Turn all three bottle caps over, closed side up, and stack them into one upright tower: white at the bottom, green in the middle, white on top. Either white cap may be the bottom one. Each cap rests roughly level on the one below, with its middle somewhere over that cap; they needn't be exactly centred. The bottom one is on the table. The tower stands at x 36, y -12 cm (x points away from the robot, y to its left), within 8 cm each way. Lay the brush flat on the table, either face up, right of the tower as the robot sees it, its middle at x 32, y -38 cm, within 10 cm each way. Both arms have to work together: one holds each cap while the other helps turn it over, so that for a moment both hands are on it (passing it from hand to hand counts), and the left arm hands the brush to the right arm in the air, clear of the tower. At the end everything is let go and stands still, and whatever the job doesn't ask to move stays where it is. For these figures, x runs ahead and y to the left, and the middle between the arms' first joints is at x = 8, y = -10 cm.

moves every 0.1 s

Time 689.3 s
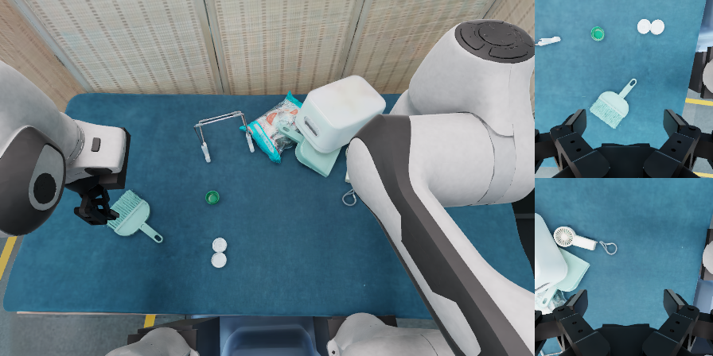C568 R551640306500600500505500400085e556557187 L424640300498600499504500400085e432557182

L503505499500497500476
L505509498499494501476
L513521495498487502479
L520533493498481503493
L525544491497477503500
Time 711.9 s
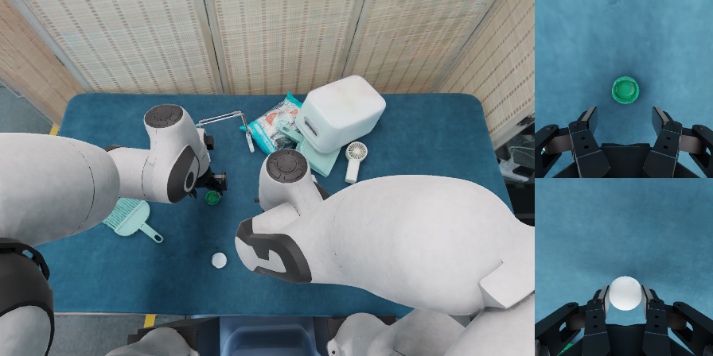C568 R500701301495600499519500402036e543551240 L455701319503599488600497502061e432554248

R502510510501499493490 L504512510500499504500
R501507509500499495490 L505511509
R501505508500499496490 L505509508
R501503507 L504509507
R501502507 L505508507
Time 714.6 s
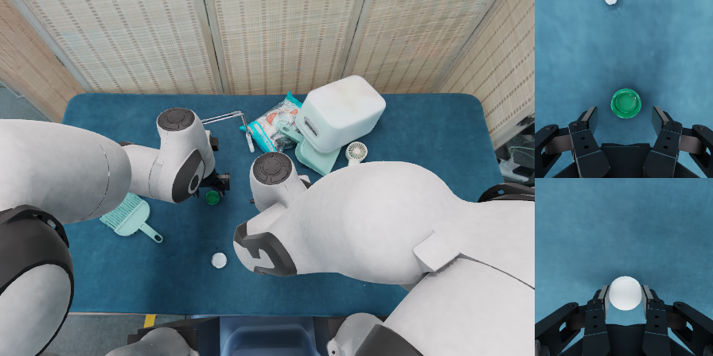C568 R501707303501600499519499402036e536553245 L455707321500599489600500502061e433557255

R500517503 L502521498
R500514504 L502518498
R500514504 L502517499
R499514505 L501517499
R499512505 L502515499
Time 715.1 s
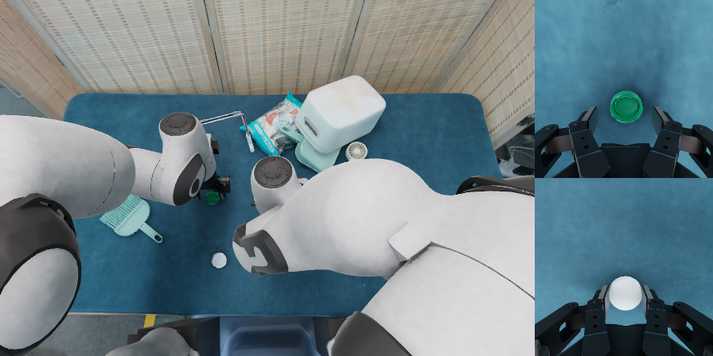C568 R501710302501600499519499402036e533555248 L455710321500599489600500502061e433559257

R499510505 L502514499
R499508506 L502512499
R499507506 L502511500
R500506505 L502510500
R500505503 L502510500
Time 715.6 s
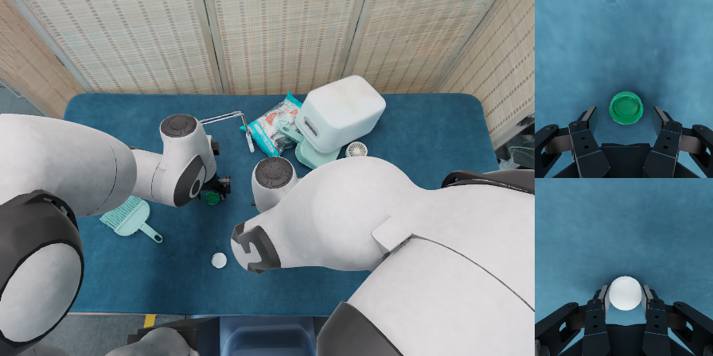C568 R501712303501600500520500402036e531556249 L455712320500599489600500502061e433559259

R500503501 L502509500
L501507501
L501503502
R500498500 L500500503
R500498500 L500498503
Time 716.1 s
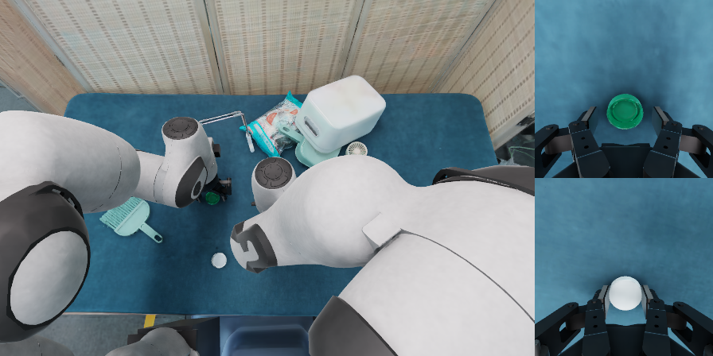C568 R501713304501600500520500402036e530556250 L455714320501599488600499502061e433561261

R500498499 L500498502
R500498499
R500498499
R500498499 L499499498
R500498499 L499499498
R500498499 L499499498
R500498499 L499499498
R500498499 L499499498
R500498499 L499499498
R500498499 L499499498
R500498499
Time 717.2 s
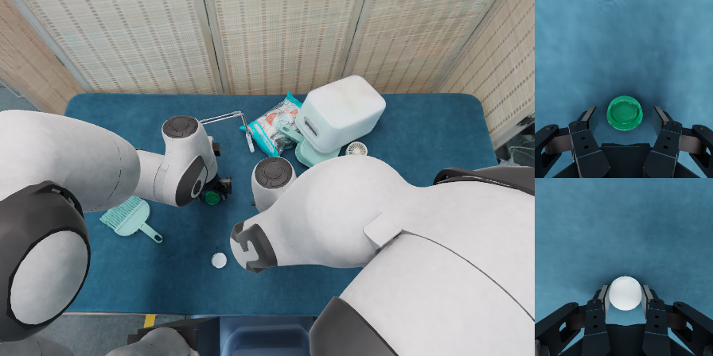C568 R500713304501600500520500402036e530556250 L455714321501599488600499502061e433561261

R501499499
R501499498
R502500498
R502500498500500500529 L500499499500500500460
R502500498500500500529 L500499499500500500460
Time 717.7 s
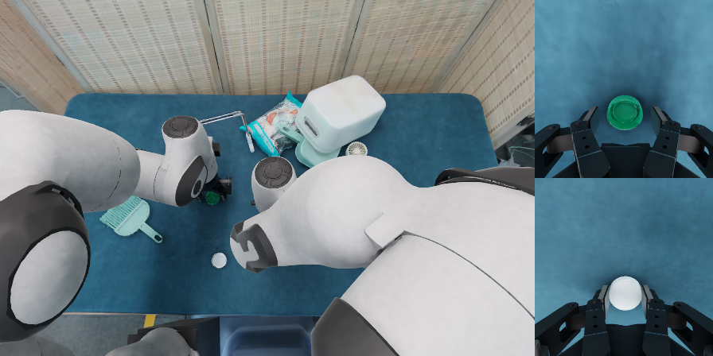C568 R500712304500600500520500402039e531556250 L455714321501599488600500502051e433561261

R502500498500500500529 L500499500500500500460
R501500499500500500522 L500499500500500500460
R501500499500500500511 L500499499500500500463
L500499500500500500463
L500499500500500500463
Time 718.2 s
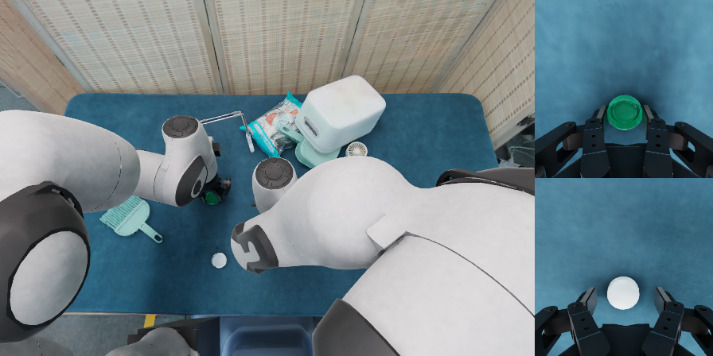C568 R501712303500600500520500402065e531556249 L455714321501599488600500502037e433561260

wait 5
R500493501500500502500 L500495500
R499487501500500504500 L500491500500500498490
R499470501500500509500 L501481499501500493490
R499455499500500513500 L503473498501501488490
R498445497499500518500 L504470495502502482490
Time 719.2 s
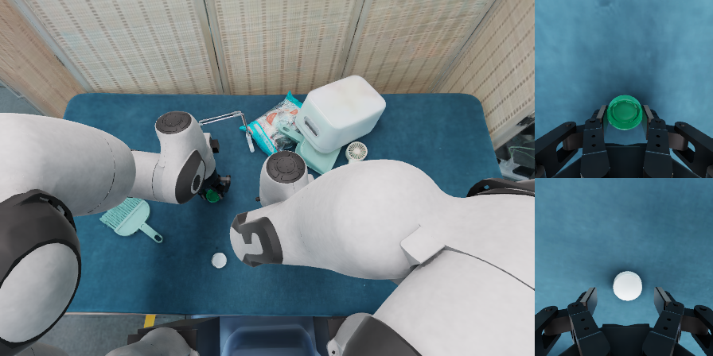C568 R500706305492600500519502402065e537553245 L457709321507599488600493502037e432559257

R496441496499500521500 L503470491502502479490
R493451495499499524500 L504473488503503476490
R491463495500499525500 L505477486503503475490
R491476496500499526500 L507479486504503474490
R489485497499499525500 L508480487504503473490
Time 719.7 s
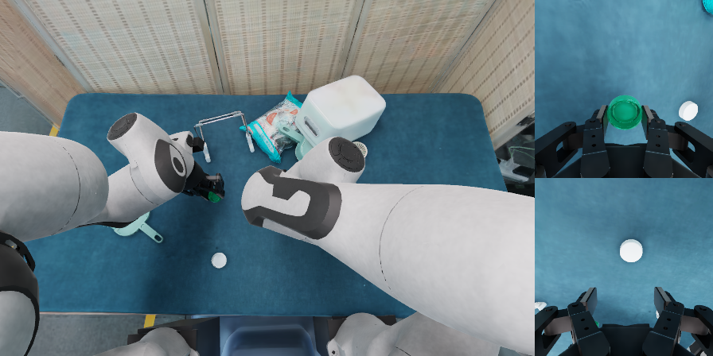C568 R498690305460592500517508402065e552549233 L460700318538592490592461499037e429554248

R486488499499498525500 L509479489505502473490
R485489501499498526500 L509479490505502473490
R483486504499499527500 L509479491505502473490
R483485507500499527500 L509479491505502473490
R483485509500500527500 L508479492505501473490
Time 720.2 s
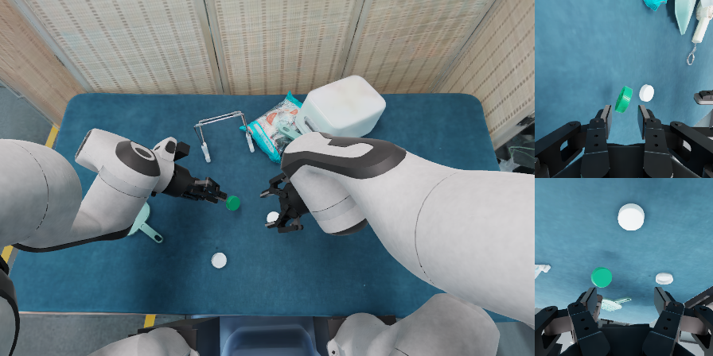C568 R495686302433575498515511402065e556549234 L464693313565575491575434494030e426553245

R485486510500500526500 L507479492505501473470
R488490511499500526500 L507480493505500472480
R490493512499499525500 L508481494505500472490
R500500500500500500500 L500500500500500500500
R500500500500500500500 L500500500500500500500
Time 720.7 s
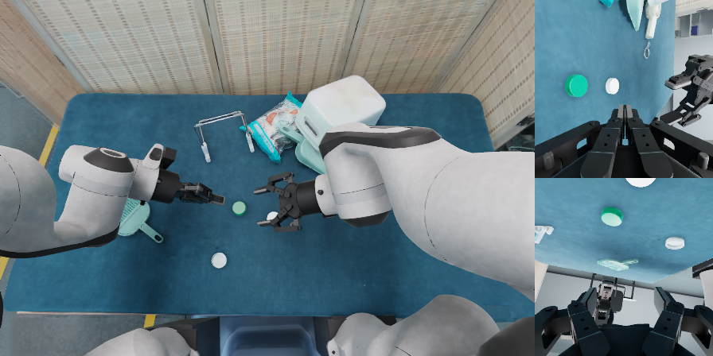C568 R490680302413550499510516402065e555550238 L467685309583555490554416490001e423553245

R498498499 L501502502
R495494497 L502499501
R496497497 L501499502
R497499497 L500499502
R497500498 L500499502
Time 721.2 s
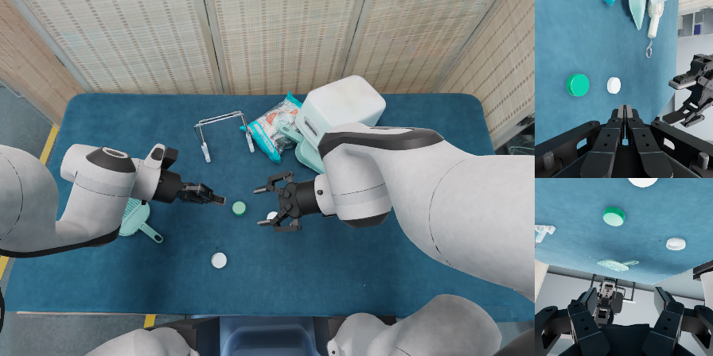C568 R490679302413550500510517402065e556549237 L467685309583555490554417490001e423553245

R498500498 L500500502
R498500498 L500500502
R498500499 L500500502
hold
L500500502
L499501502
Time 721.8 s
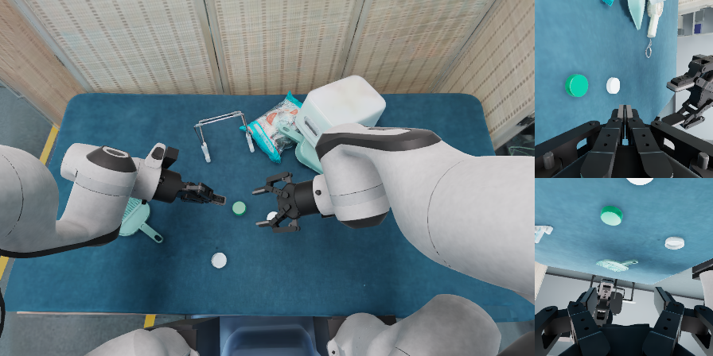C568 R489679302414550499510516402065e556549237 L467684309583555490554417490001e423553245

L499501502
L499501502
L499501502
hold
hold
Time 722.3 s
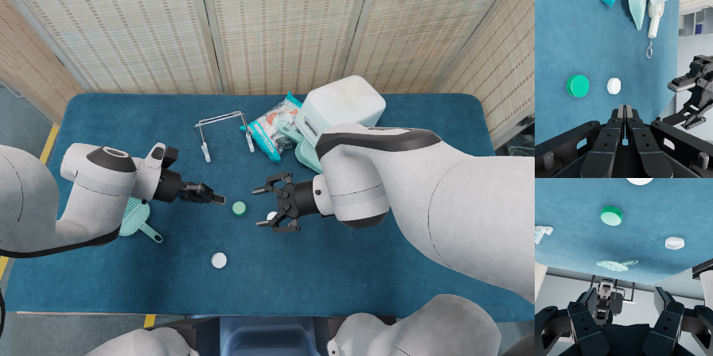C568 R489679302414550499510516402065e556549237 L467685309582556490555417490001e423553245

hold
hold
hold
L500497500500499498540
L501494500500499497540
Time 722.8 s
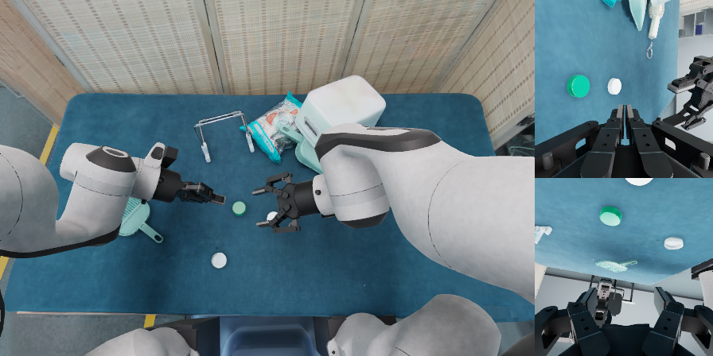C568 R489679302414551498511516402065e556549237 L467685310582556490555417490009e423553245

L499486500501499493540
L497479499502498489540
R499502502500500497500 L489477497503498483534
R498505502500499495500 L481478496505497480522
R494510504501498488500 L472483494506496476511
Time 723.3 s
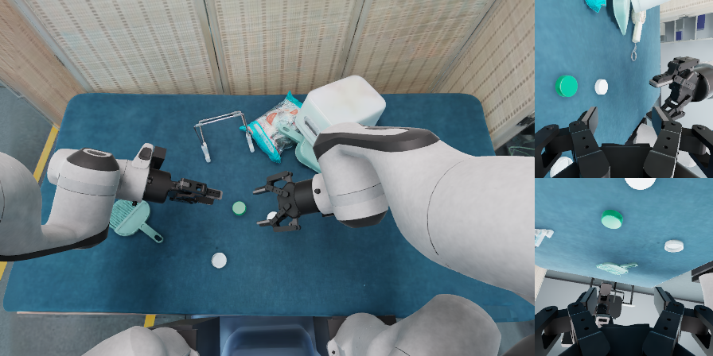C568 R490680302416554499511515402065e556549237 L464678309589544493544411490060e420554245

R489515506502497483500 L468488493506496474500
R485518507502496478500 L467494492506496473500
R482521507502495476500 L467498491505497472500
R483523508502495475500 L468501492505498473500
R485527508502495474500 L468501493505499474500
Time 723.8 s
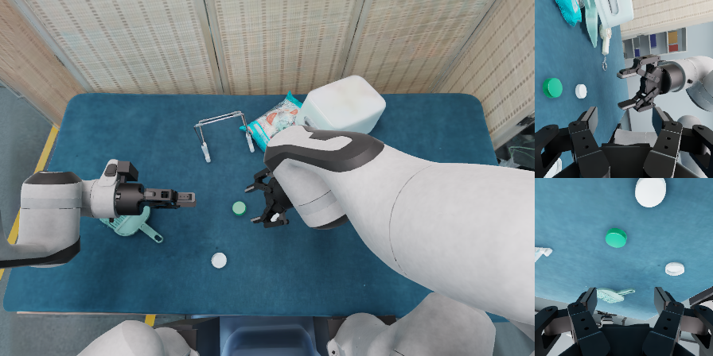C568 R485684305434575498520515403065e551549236 L452673306599517503517402487061e408558249

R487532509501495473500 L474502495504500479500
R488537509500495472500 L480503496504501483500
R488539510500496471500 L489504497503502489500
R488540510501496471500 L495503496503502493500
R488540510501496472500 L498502495503503496500
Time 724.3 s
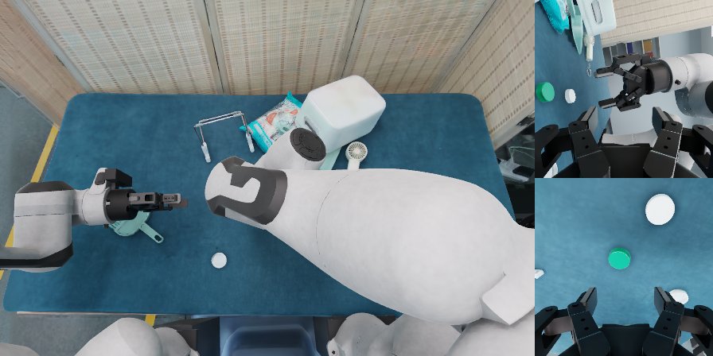C568 R480690309463593499530510405065e541551240 L446674306600502505503401485061e398564254

R490538509500497475500 L498501494503503497500
R494534508500497480500 L498501494503503497500
R498530508500498483500 L498502494502503497500
R502527508500498485500 L498503495502502497500
R503524507499499486500 L498504497
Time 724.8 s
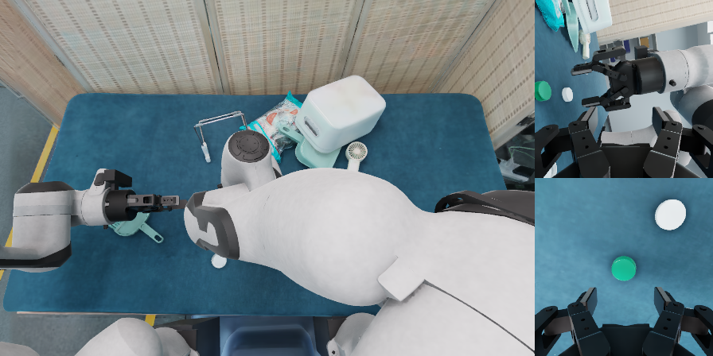C568 R475697311484599501534506406065e530554243 L446673305600500503501401483061e397565255

R503523506499499487500 L499504499
R504521504498499488500 L500502500
R504520503498499488500
R505520503498499488500
R506518502498499490500 L502499500
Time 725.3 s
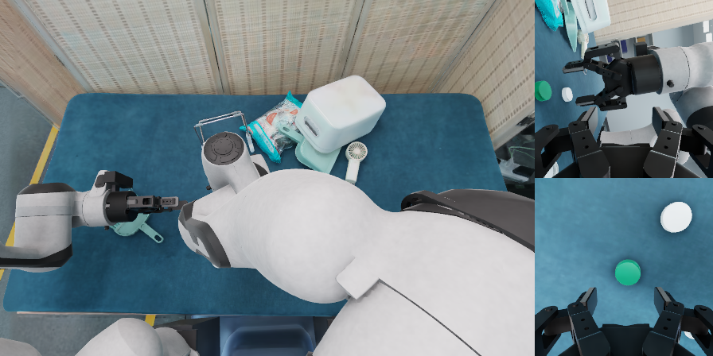C568 R473700312494600502536504407065e525556244 L446674305600499503499402482061e396566256

R507517502497499492500
R509515501497499494500
R510514501497500495500
R510513501497500495500
R510512500497500495500
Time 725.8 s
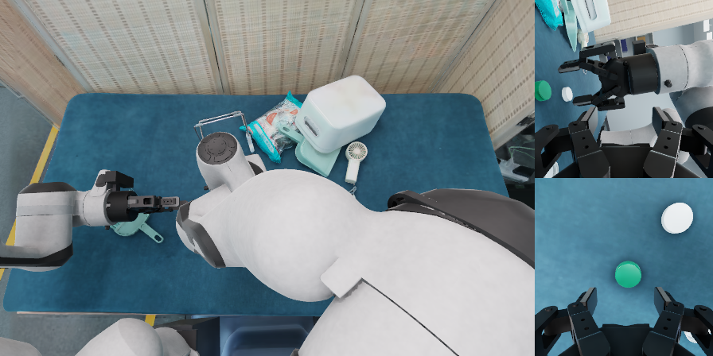C568 R474701312497600501536502407065e522558244 L446674305600499503499402482061e396566257

R508511500498500496500
R504508501
R501505500
hold
hold
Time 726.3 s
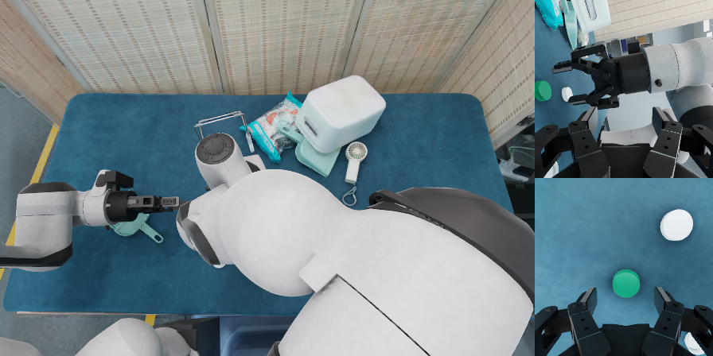C568 R475704313501600500536500407065e519559245 L446674305600499503499402482061e396566257

R500497499
R500497499
R501498499
R500498498
R500498498
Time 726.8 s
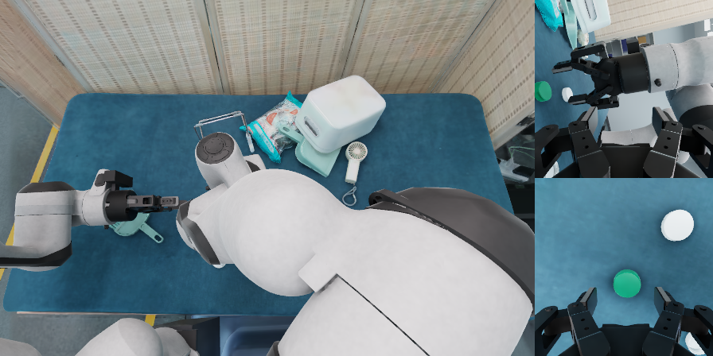C568 R475704313501600500536500407065e519559245 L446674305600499503500402482061e396566256

R500498498
R500498498
R500498498
R500498498
R500498498
R501499498
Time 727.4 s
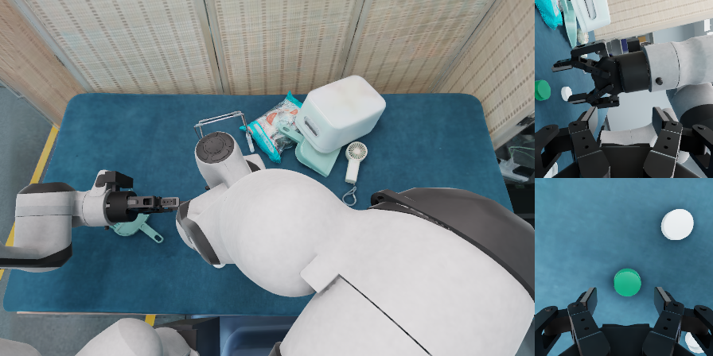C568 R475704313500600500536500407065e520559245 L446674305600499503500402482061e397566256

R501500498
R501500498
R502501498
R501501498
R501500499
hold
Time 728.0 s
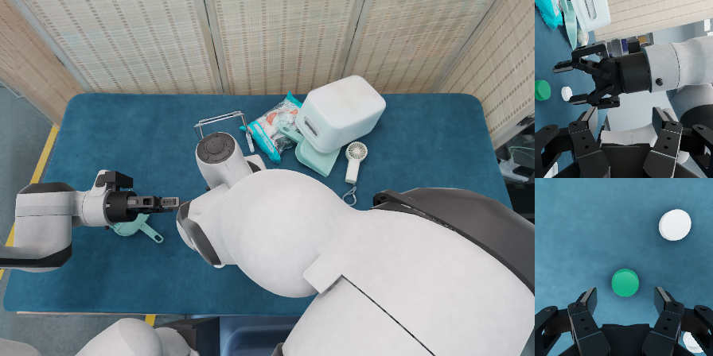C568 R475704312500600500536500407065e520559245 L446674305600499503500402482061e397566256

R499503501
R499506501
R499513501
R499518501
R499519502
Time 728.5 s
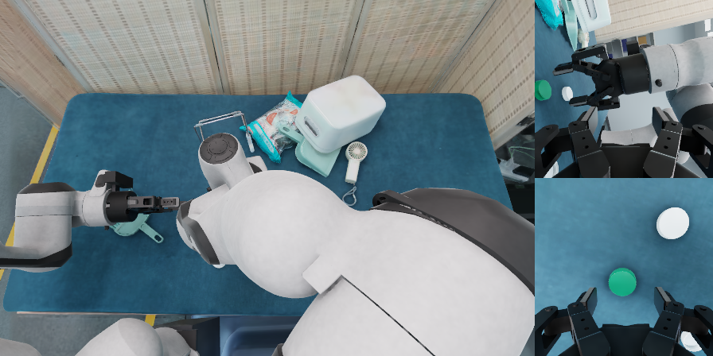C568 R476704311499600499536499407065e520559245 L446674305600499503500402482061e397566256

R499522504
R499522506
R499522507
R498521507
R497517508
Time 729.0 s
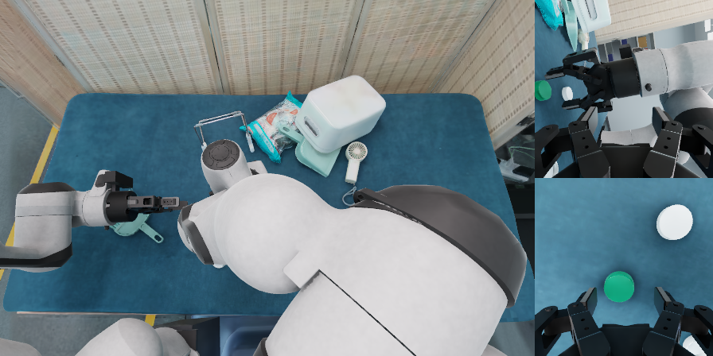C568 R476709310499600499536499407065e517561246 L446674305600499503500402482061e397566256

R497517508
R496517508
R496516509
R496514509
R496512509
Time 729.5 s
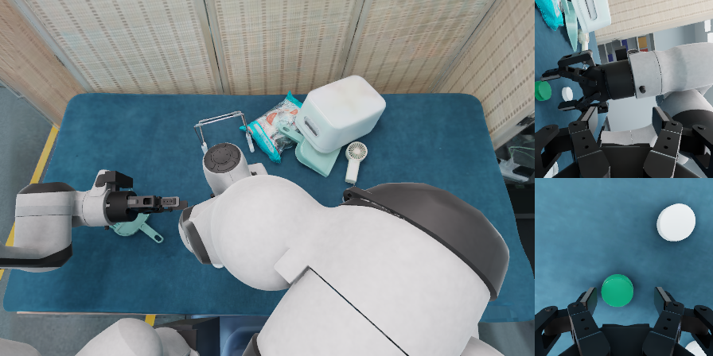C568 R476711310500600499536499407065e515562247 L446674305600499503500402482061e397566256

R495510509
R495510510
R495509509
R497507507
R498505504
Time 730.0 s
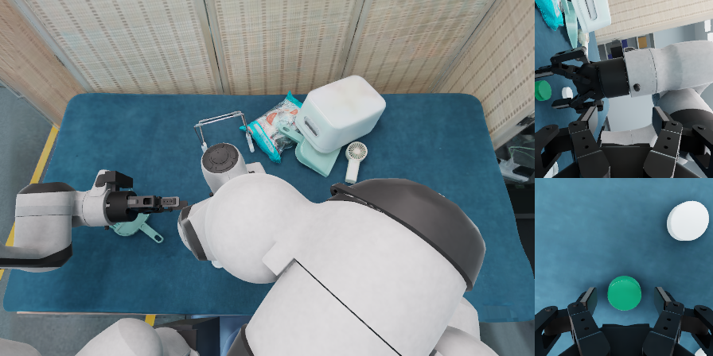C568 R475713312500600500536500407065e513564249 L446674305600499503500402482061e397566256

R499501502
hold
R500497499
R500497498
R500497498
R500497498
R500497498
R500497498
R500497498
R501497498
R501497498
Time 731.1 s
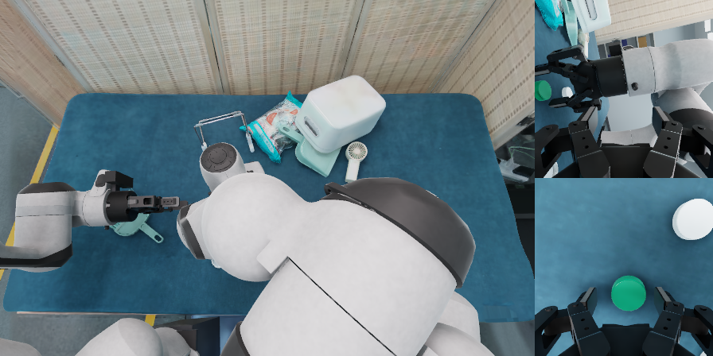C568 R475714313500600500536500407065e512564249 L446674305600499503500402482061e397566256

R502498497500500500460
R502499497500500500460
R503500497500500500460
R503501497500500500460
R502501498500499499463
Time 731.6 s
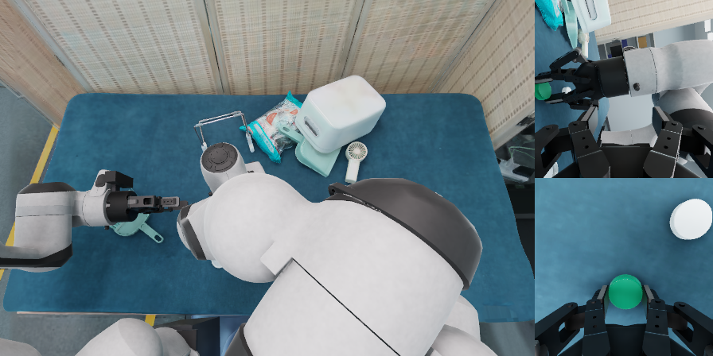C568 R475713313500600500536500407037e513564249 L446674305600499503500402482061e397566256

R501501499500499499463
R500501500500500500463
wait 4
R500495500
R500488500500500502490
R499474500499500506490 L501500500
R499459500499501509490 L502500500
R501460500499501508490
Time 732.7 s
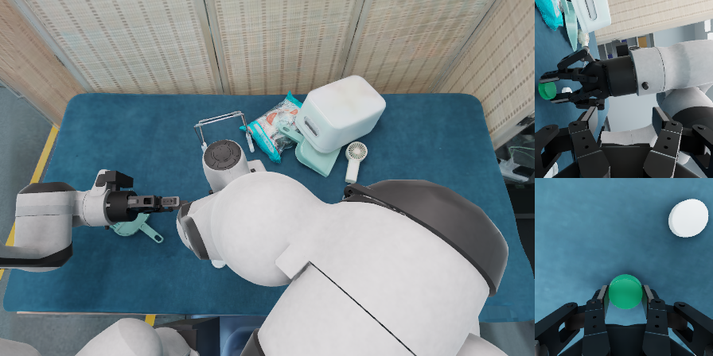C568 R474708313495600501536502407037e517561247 L446674305600499503500402482061e397566256

R502454499498501510490 L503500500
R503451497497501512490 L503500500
R503459497497501510490 L503500499
R504464496497501514490 L504500499
R504469496497502517490 L506500499
